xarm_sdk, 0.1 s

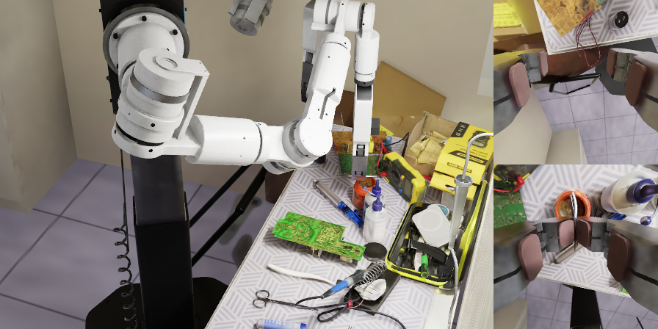R 504 -83 87, 4 1 -100, -29 -96 -2, 15. L 463 233 155, 0 0 -100, -64 -77 0, 101. Base. Camera 4 -1626 1310, 11 80 -60, 99 -14 0
right.set_servo_cartesian([503.7, -83.4, 87.0, -178.9, -1.9, -17.0])
right.set_gripper_position(128)
left.set_servo_cartesian([462.9, 232.7, 154.7, 179.9, -0.1, -40.0])
left.set_gripper_position(842)
base.move(0.0, 0.0, 0.0)

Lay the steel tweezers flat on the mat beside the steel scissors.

right.set_servo_cartesian([494.1, -88.8, 86.5, -179.2, -1.6, -18.6])
right.set_gripper_position(125)
left.set_servo_cartesian([462.7, 232.7, 154.6, 179.9, -0.1, -40.0])
left.set_gripper_position(839)
